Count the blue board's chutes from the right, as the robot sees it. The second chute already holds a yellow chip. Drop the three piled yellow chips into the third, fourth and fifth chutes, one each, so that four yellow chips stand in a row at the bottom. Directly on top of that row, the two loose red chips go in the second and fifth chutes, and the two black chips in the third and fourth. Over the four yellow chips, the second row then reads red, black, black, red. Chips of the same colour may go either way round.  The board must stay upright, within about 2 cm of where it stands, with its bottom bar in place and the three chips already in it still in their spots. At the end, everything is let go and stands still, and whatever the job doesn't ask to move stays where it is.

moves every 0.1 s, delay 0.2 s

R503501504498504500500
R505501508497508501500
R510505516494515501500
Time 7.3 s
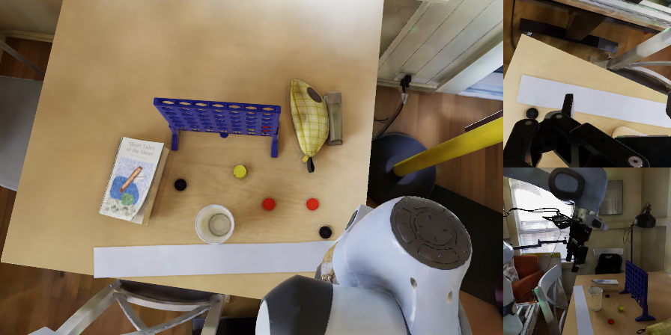C580 R525661221487594468405479476088e520566129

R515507524491521502500
R517511529489525503500
R518514532488527504500
R519518533487528504500
R520520534486528503500
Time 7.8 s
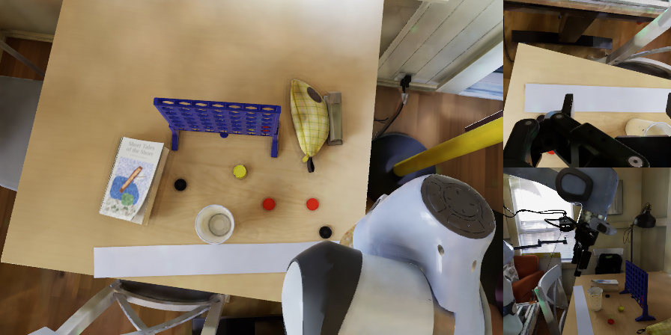C580 R529664226479592465403477496088e521564138

R521523535486527503500
R521525535487526503500
R516520529489520503500
R517522529490517503500
R517523530491516502500
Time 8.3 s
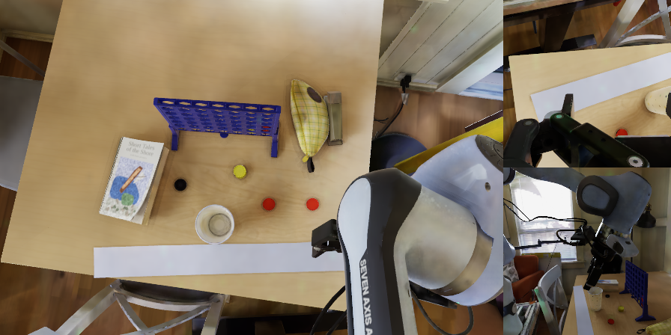C580 R536673236465586463408475530088e523565159

R518526532492516502500
R519530532492515502500
R520533532493514502500
R520535532493514502500
R519537532493515502500
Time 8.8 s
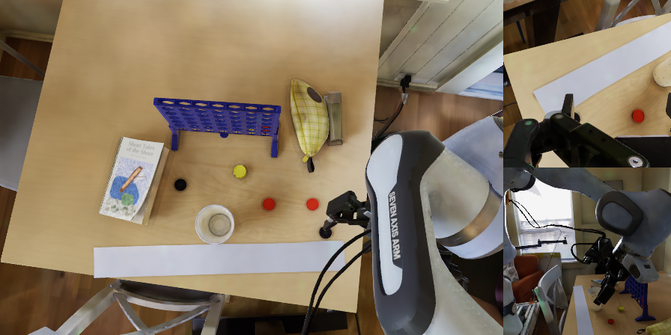C580 R542684245456582463416477549088e525571177

R518538532492516502500
R518538531492517502500
R517540530491519502500
R515540529490522502500
R512530523492518502500
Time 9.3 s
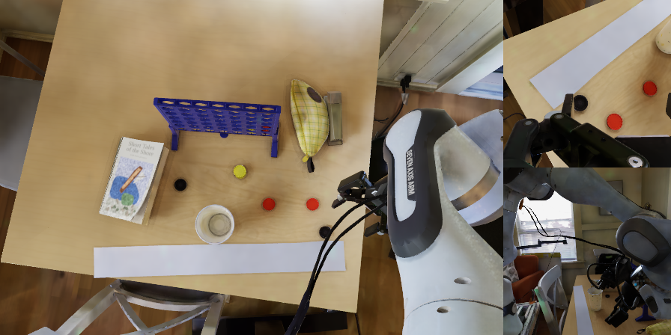C580 R549700256447577465428481567088e530582194

R510529520491519503500
R508529520490522503500
R505519516492517503500
R504520513492518503500
R502519512491519503500
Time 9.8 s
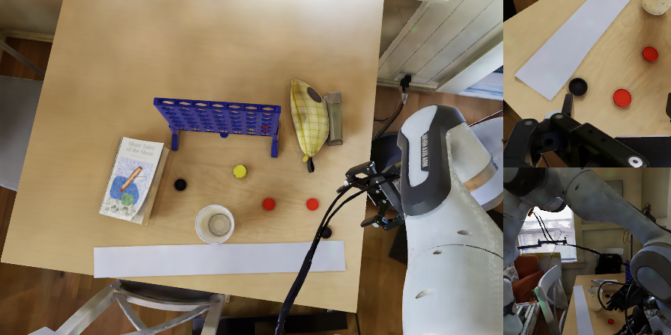C580 R552712261439574471444486582088e535591204

R501516511492517503500
R501516509493516502500
R501514508493515502500
R501513508494514502500
R501511508495513501500
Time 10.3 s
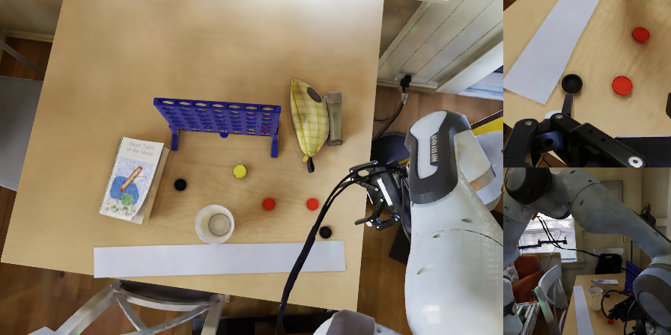C580 R552720264432570477462493592088e538597208

R502510508496511501500
R502508507497509500500
R502508507497509500500
R502509507497509500500
R502509506497509500500
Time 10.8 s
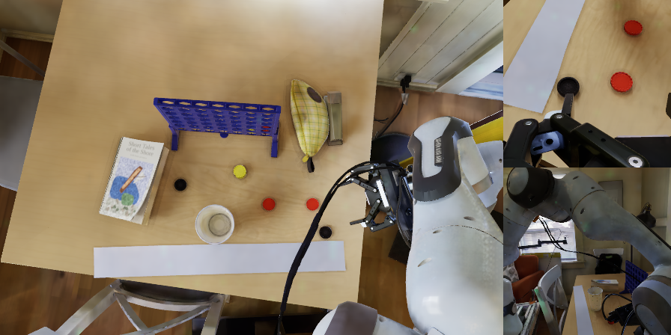C580 R552724264428567481473498596088e540600209

R502507505498508500500
R502505505499506500500
R502502505500505500500
R502501505500504499500
R502501505500504499500
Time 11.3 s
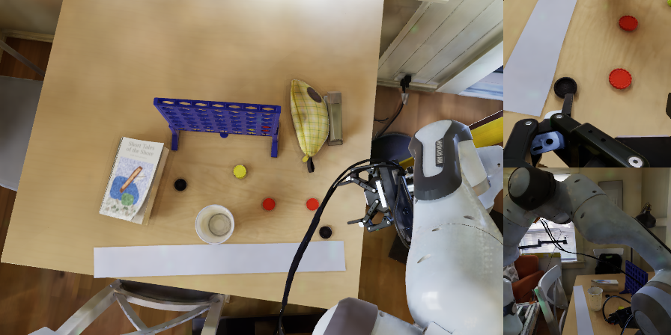C580 R552726265427566483478500598088e540601210

R502501504500503499500
R501500503
hold
hold
hold
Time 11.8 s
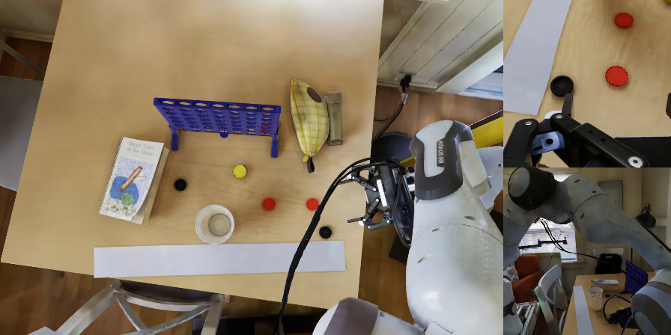C580 R552726266427567485480500598088e540601210

hold
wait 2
R488509500500500500461
R477517501500500500460
R475519501500500500464
R473522500500499500474
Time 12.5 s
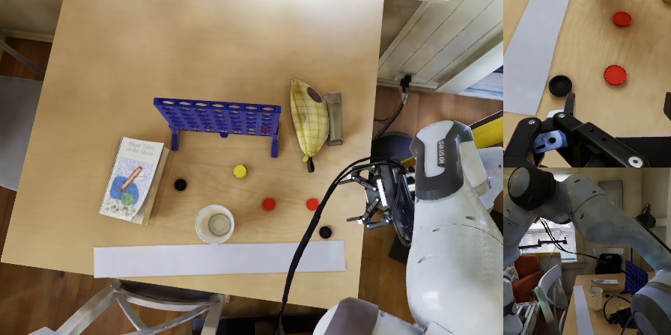C580 R551727266427567486481500598079e540602210

R475521499500499500485
R478519499500499500495
R483515499
R486513498
R489511498
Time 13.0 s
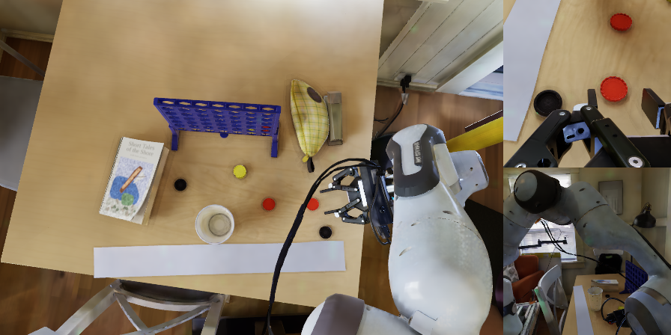C580 R543734267427567486482501598048e538603212

R490510498
R490509498
R490509499
R490509499
R490510498
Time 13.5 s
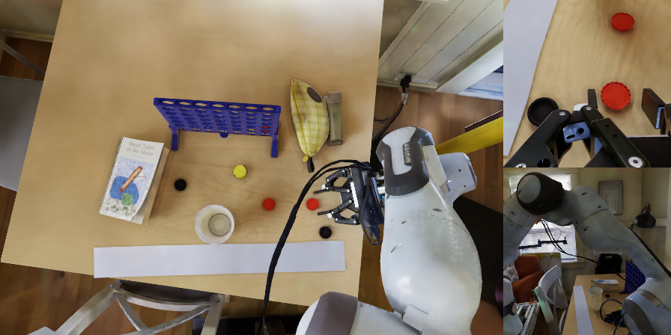C580 R539737266427566486483501599048e537604212

R492508498
R494506498
R496505499
R497504499
R497503499
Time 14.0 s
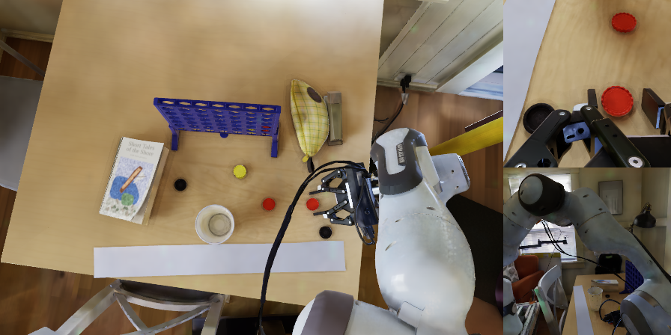C580 R537738266427567486483501598048e536604213

R498502499
hold
hold
hold
hold
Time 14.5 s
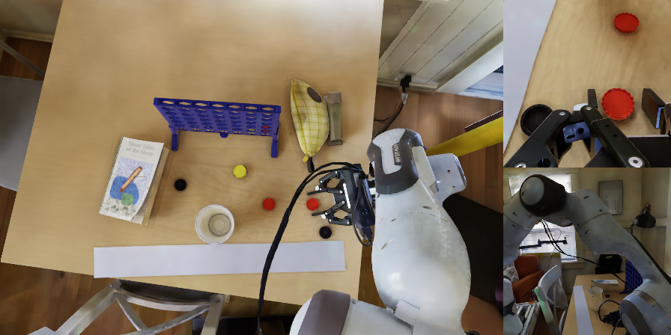C580 R536739266427567486481500598048e536604213

R501500500500500500460
R501500500500500500460
R501500500500500500460
R501500500500500500466
R501499500500500500471
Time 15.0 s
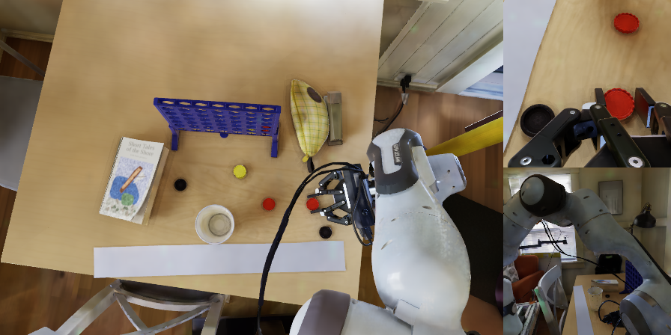C580 R536739266427567486481500598032e536604213

R501499500500500500471
R501499500500500500471
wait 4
R499493500501499498490
R499486500503497497490
R497477500508493493490
R496470499512490489490
R493465497514487485490
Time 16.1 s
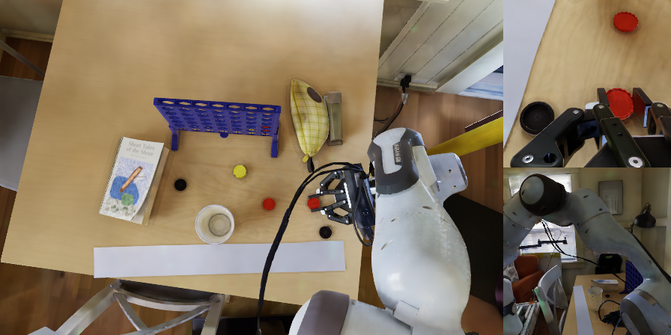C580 R537738267428568486480498598030e535603212

R491462494515485484490
R489460492516485483490
R489460491516485484490
R488460490516485484490
R488460491516484484490
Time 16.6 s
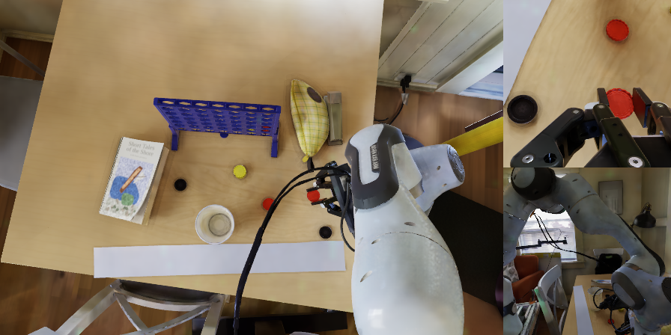C580 R535728270443581492465484592030e527590204

R486457494517484484490
R484455496517484484490
R480449501517484484490
R476445504517485484490
R471441509516486485490
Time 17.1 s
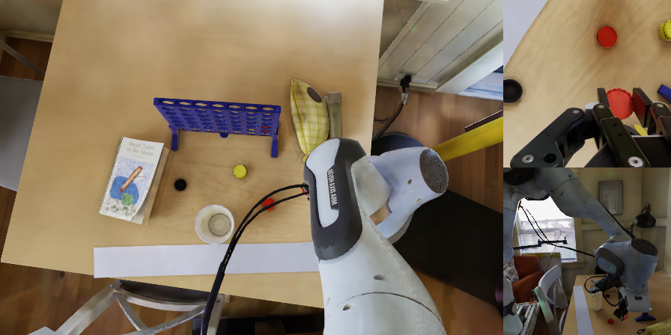C580 R530715273461592502445475579030e520577189

R468439512514488486490
R465439516513489487490
R464441520514489487490
R466447523515489486490
R468453524516488485490
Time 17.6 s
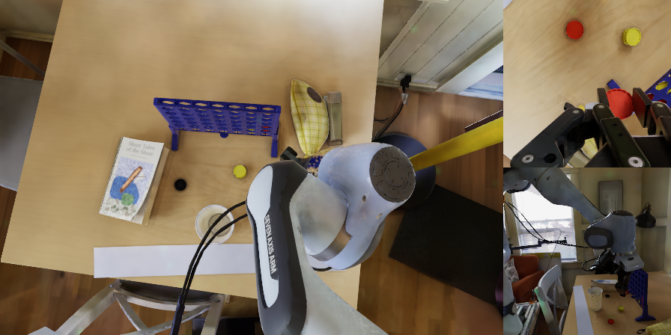C580 R519695279476596515427472563030e516568173

R472461523516488485490
R475467522517487485490
R478473522517487484490
R480477521517487484490
R481480521517487484490
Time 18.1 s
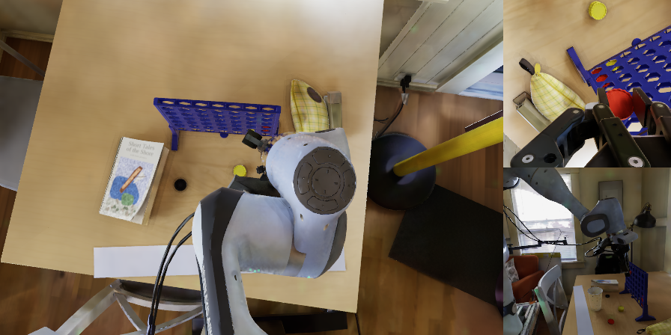C580 R507679290490594532413476544030e515566165

R482483521517487485490
R484486523517486485490
R487490524517487486490
R492496518512491490490
R495501518510492491490
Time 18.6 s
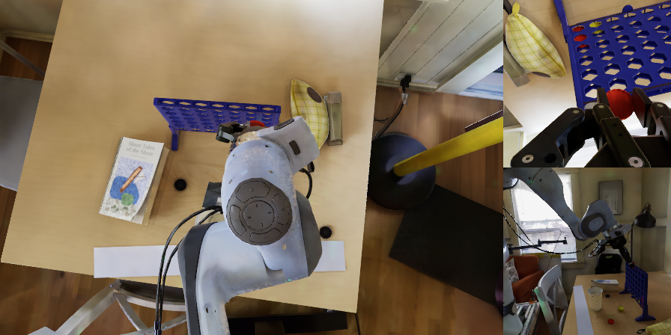C580 R500672298501586552403487523030e514566165

R497502519510492492490
R498500522510493492490
R500500521508494493490
R502501521506497495490
R501501521504498497490
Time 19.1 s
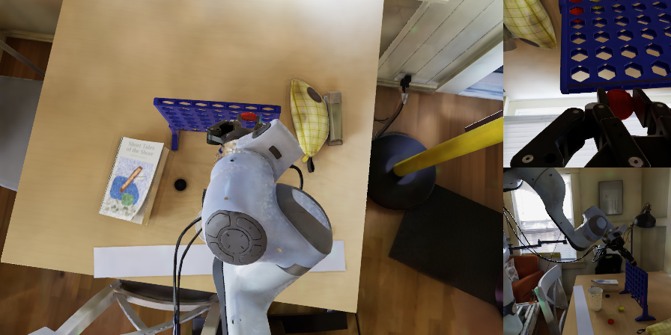C580 R498672302504578563401496510030e514567169

R500501521503499498490
R499502520503499498490
R499502519503499498490
R500501516
R500499513
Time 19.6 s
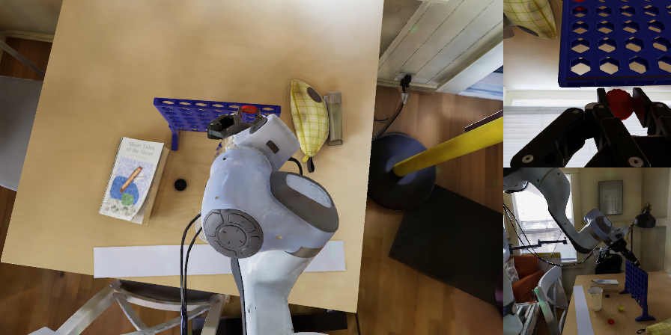C580 R498673307505575566400499508030e514568173

R500498511
R500498509
R500498508
R500498508
R500498507
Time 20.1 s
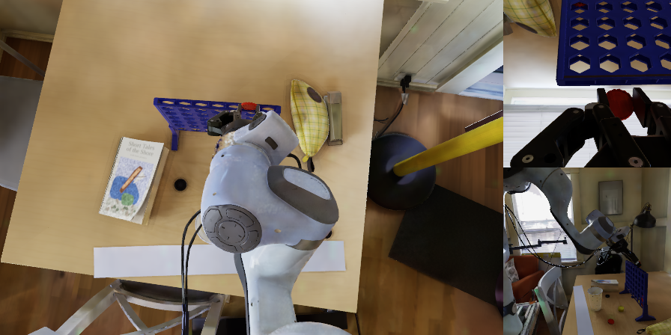C580 R498674308505575566400500508030e513569175

R500499505
R500500503
hold
hold
hold
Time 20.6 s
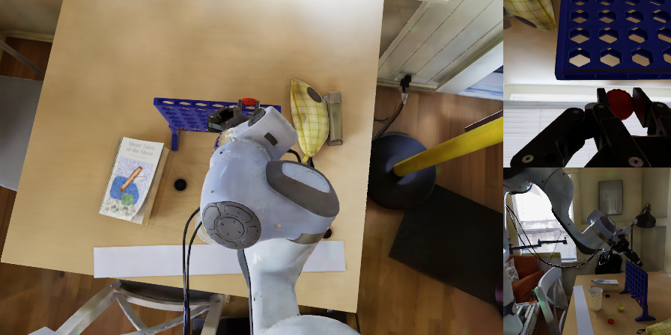C580 R498673310505574567400500508030e513569176

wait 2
R501503499
R502506498
R503508499
R503509500
R502508501
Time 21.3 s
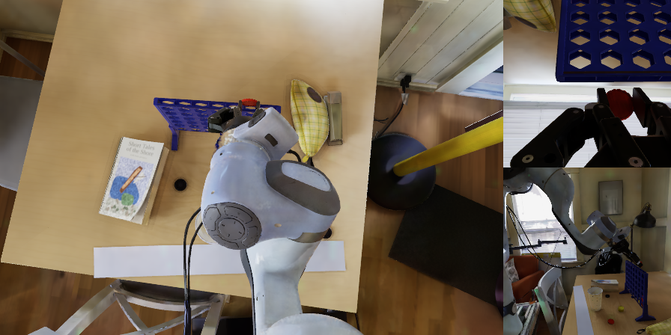C580 R498674310505574567400500508030e513570176

R500507502
R499506502
R499505502
R499504502
R499502501
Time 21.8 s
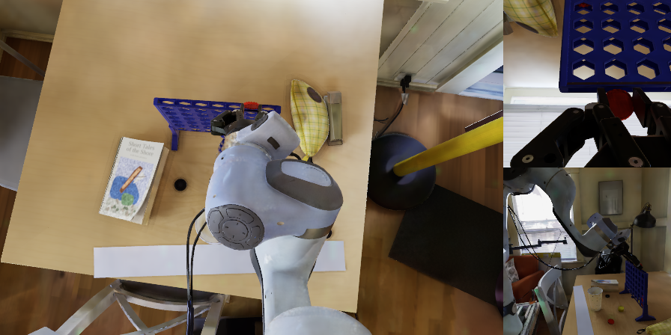C580 R499677309506574567400500508030e513570178

R499502501
hold
hold
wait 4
R500500500500500500519
R500500500500500500519
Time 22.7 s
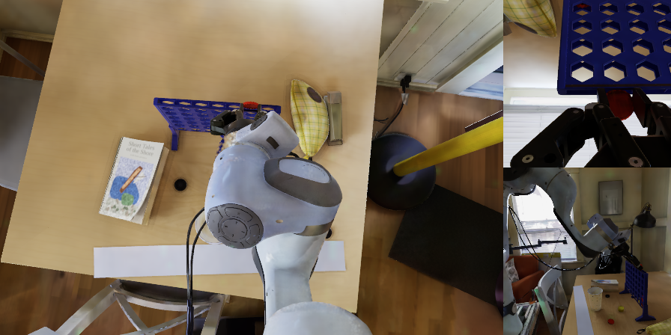C580 R499678310505574567400500508030e513571179

R500500500500500500519
R500500500500500500511
hold
hold
hold
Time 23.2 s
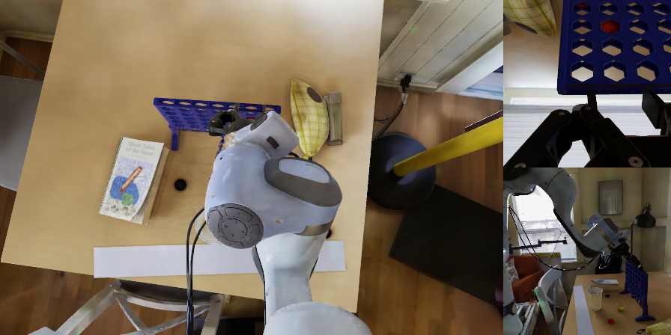C580 R499678310505574567400500508049e513571179

hold
hold
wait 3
R500498496498501502500
R500495491497503504500
R499494485494508509500
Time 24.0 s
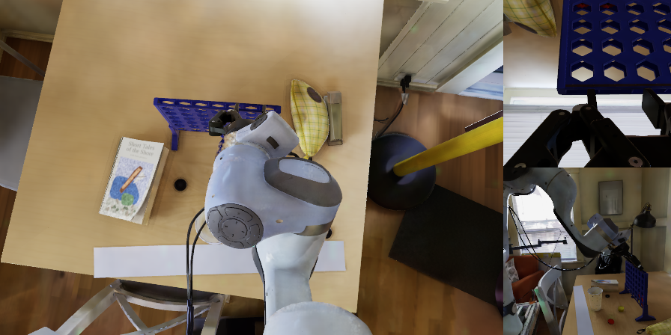C580 R499677310505574567400500508049e513571179

R499494479491510511500
R501495476491509509500
R504496470489510510500
R505497465488512512500
R505499462486514514500
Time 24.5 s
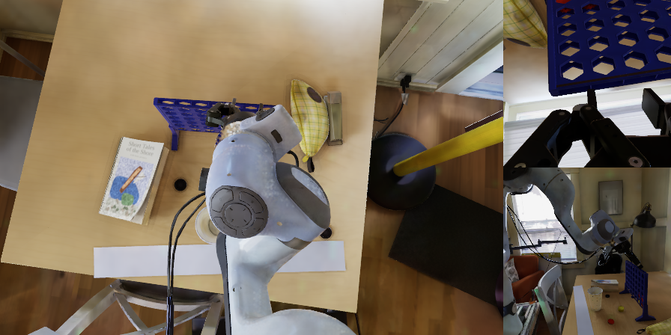C580 R497675310502578563403487519049e513570177

R503501459485515515500
R502504458484515516500
R502506458484515517500
R502511459484514517500
R501514460485514518500
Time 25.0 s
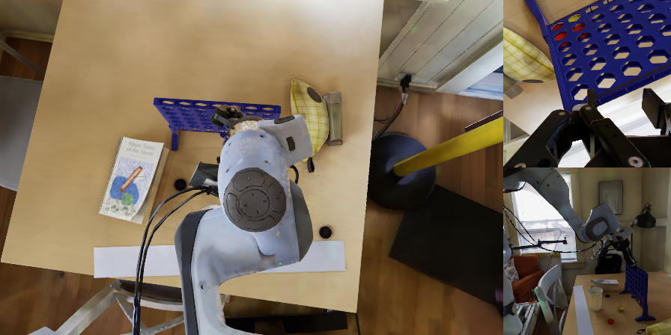C580 R498675303497586552413472541049e513567170

R500520460485514518500
R499524460485514518500
R499531461485514519500
R500536461486514519500
R501542465487513518500
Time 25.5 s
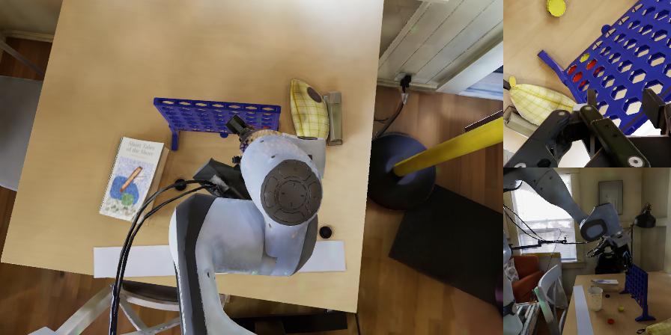C580 R499681294487591540432462563049e513567168

R500547468487512517500
R499543474489509515500
R497544478489510516500
R496544481488511518500
R494541485488513520500
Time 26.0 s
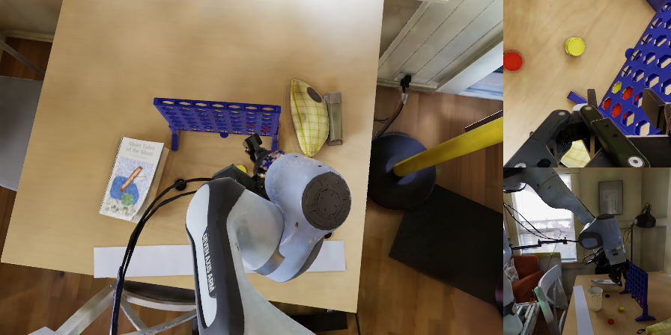C580 R501695286475592531454461580049e513568173

R493537490488514521500
R492531495488514521500
R490527498488514522500
R489524500489515522500
R489522501489516523500
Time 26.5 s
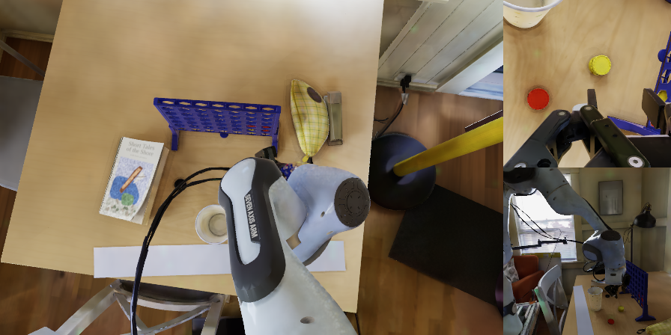C580 R502710281462589524479467592049e514573183

R488520502489517523500
R488518502488517523500
R487517503488518524500
R487515504489517523500
R488509505492513518500
